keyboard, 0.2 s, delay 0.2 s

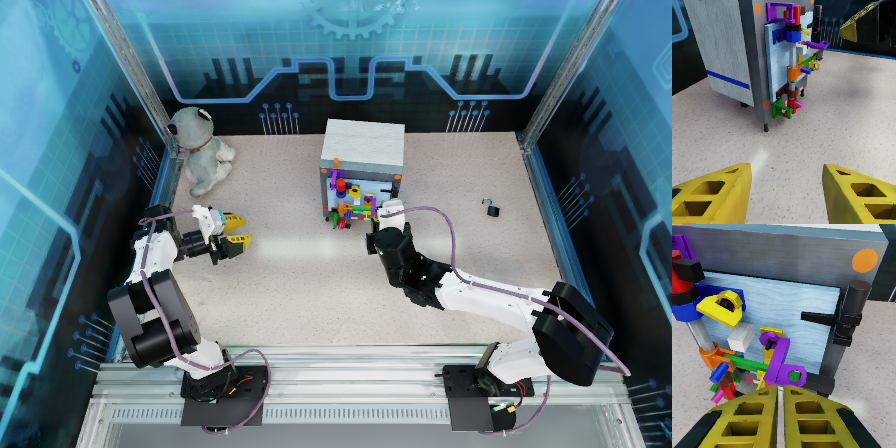R 94 785 482, -15 32 93, 99 -1 16, 0. L -225 794 457, 88 21 42, 43 0 -90, 40. Camera 984, -1 86 51, 100 1 0

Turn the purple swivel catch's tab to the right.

R> f1
